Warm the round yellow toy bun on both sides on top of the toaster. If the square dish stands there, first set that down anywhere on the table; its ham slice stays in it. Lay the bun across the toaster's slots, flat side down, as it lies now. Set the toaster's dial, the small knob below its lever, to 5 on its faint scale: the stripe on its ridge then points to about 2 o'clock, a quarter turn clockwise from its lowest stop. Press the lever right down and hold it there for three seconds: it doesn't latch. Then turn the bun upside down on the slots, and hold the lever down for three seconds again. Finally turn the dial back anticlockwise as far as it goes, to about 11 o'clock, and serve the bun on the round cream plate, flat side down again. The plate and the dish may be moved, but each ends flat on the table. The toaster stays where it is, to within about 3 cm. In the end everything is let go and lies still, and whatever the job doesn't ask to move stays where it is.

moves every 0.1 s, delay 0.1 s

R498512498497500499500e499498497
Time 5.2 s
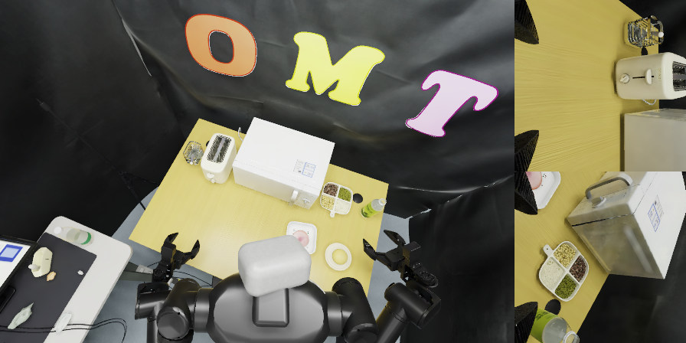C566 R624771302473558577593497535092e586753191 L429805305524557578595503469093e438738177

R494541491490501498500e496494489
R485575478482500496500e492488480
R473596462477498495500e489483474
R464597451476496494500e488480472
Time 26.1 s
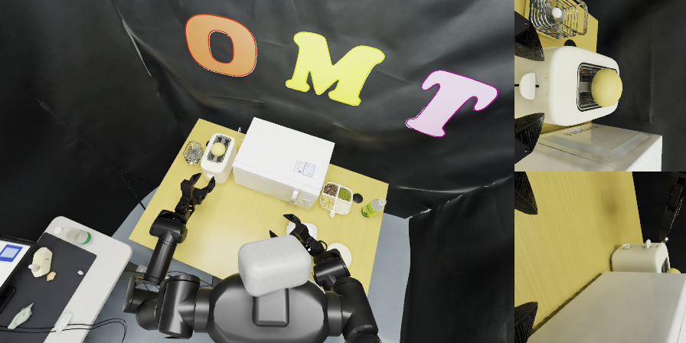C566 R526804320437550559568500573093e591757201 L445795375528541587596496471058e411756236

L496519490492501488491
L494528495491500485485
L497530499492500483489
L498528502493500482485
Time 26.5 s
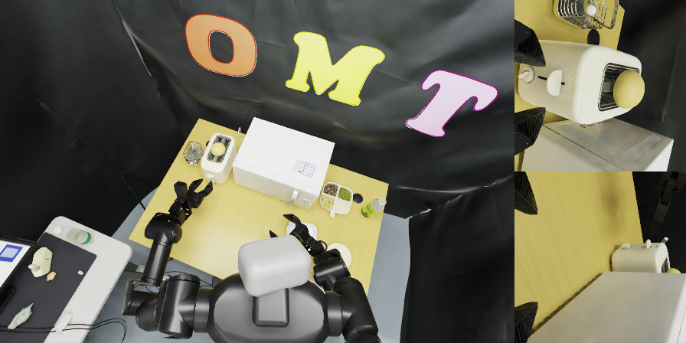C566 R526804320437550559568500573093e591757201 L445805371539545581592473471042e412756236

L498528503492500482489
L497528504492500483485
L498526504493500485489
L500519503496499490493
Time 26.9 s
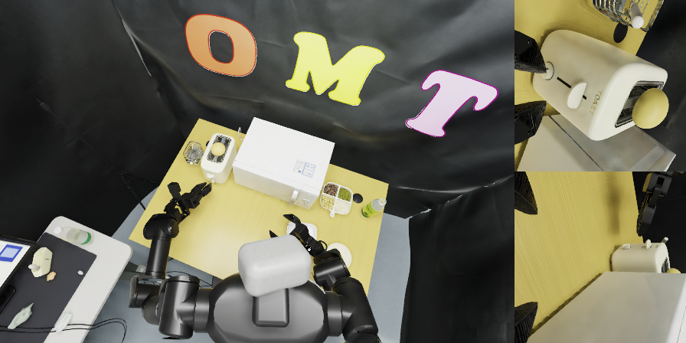C566 R526804320437550559568500573093e591757201 L445814371549542576583451474029e415757242

L501515504498499494494
L502512506499500496500
L501512506498500497500
L502509505
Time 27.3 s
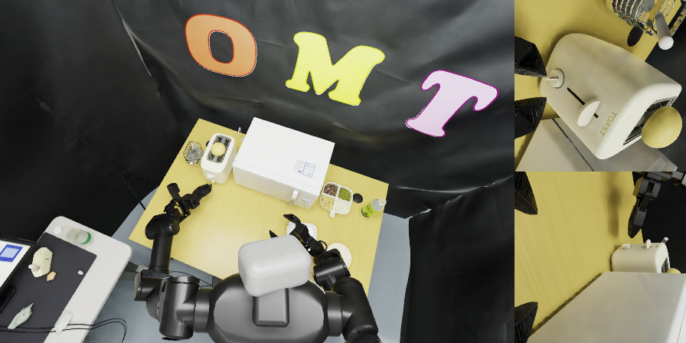C566 R526804320437550559568500573093e591757201 L445821373552541575579443476022e417758247

L502507504500500498500
L502506503
L501506503499500498500
L501505504
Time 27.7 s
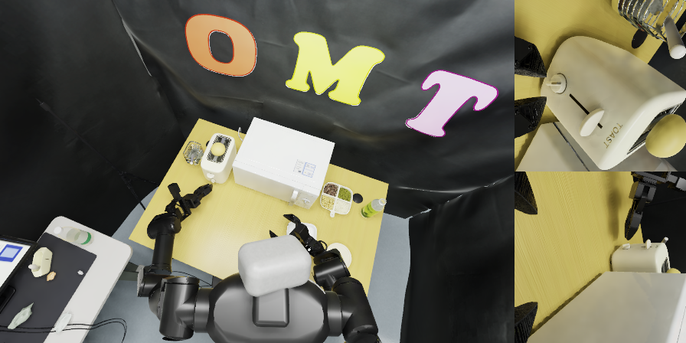C566 R526804320437550559568500573093e591757201 L445824374553540575577441477021e419759250

L501505504
L501503503
hold
hold
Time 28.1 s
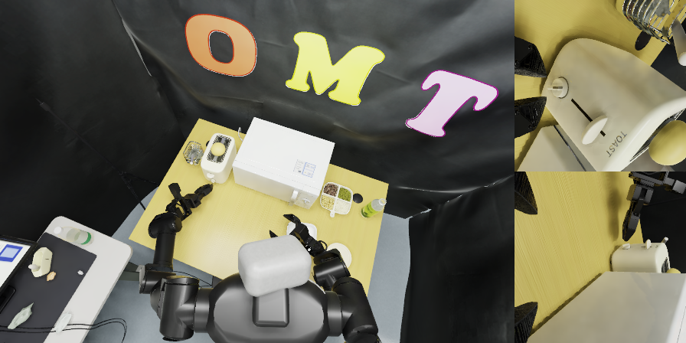C566 R526804320437550559568500573093e591757201 L445826375553540575577440477021e420759252

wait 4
L501500504
L503500508500501500500
L503499506
L502499506500501500492
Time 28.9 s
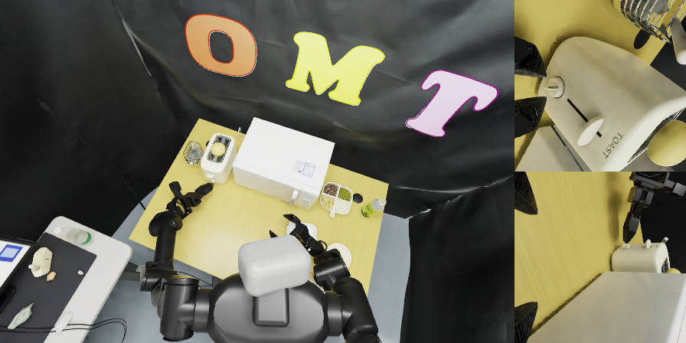C566 R526804320437550559568500573093e591757201 L446826377554540574577440476021e421758255

L501500506500501500492
L502499507500500500494
L501499504500500500491
L501500501500500500493
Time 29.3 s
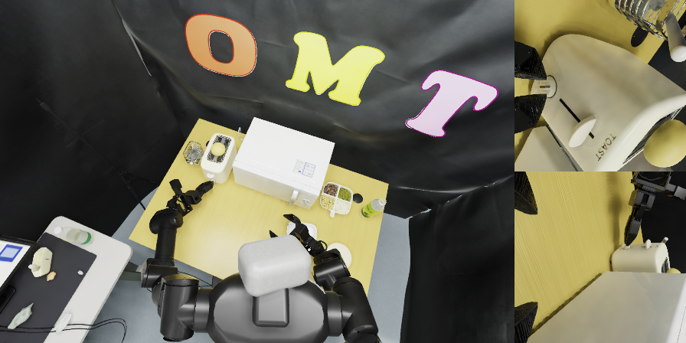C566 R526804320437550559568500573093e591757201 L447826379554540574577440476012e421758257

L500500500500500500495
hold
hold
hold
